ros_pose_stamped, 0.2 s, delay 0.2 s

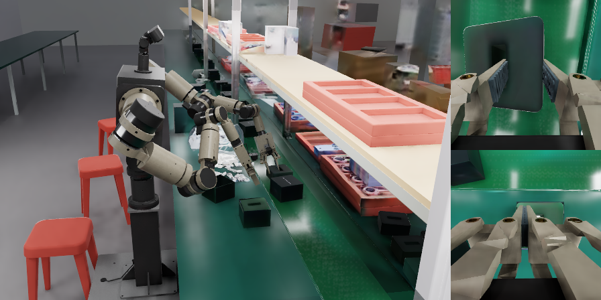R 431 -238 157, 44 0 -90, 0 -100 0, 0. L 605 158 32, 27 -31 -91, -96 -12 -24, 39. Camera 93 -1769 858, 13 93 -34, 99 -14 0
right_pose: {position: {x: 0.4309, y: -0.2377, z: 0.1571}, orientation: {x: -0.974, y: 0.000, z: -0.225, w: 0.001}}
right_gripper: {position: 0.0000}
left_pose: {position: {x: 0.6045, y: 0.1581, z: 0.0321}, orientation: {x: 0.719, y: -0.662, z: 0.207, w: 0.024}}
left_gripper: {position: 0.0386}

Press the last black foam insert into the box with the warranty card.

right_pose: {position: {x: 0.4309, y: -0.2377, z: 0.1573}, orientation: {x: -0.974, y: 0.000, z: -0.226, w: 0.001}}
right_gripper: {position: 0.0004}
left_pose: {position: {x: 0.6041, y: 0.1579, z: 0.0471}, orientation: {x: 0.719, y: -0.663, z: 0.207, w: 0.025}}
left_gripper: {position: 0.0000}
